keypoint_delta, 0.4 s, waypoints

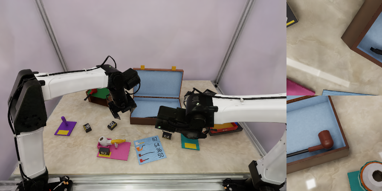R 169 444 378, 18 64 75, 96 6 -28, 76. L -82 502 452, 10 98 15, 85 -16 51, 58. Camera 638, 1 65 76, 100 -1 0

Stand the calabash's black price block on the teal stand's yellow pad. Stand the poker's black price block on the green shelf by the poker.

R461548486502497504511490502 L448485535522500477530500450
